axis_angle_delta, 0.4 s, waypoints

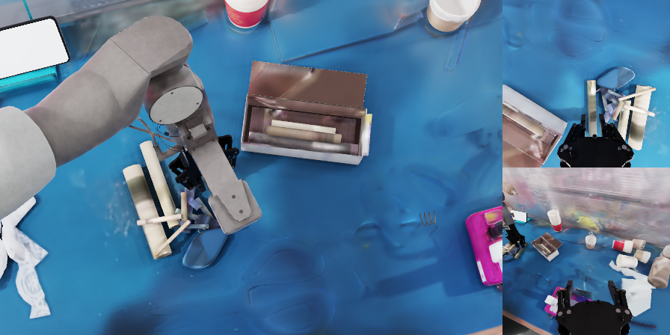R 265 -438 262, 76 32 -57, 38 -93 -1, 70. L 384 50 34, -23 -7 -97, -30 95 0, 26. Camera 164 36 973, 23 -4 -97, -18 -98 0

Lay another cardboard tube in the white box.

left position: -0.4 -0.2 -2.0; rotation: 0.87 -0.30 0.38 0.2; gripper: 2.7
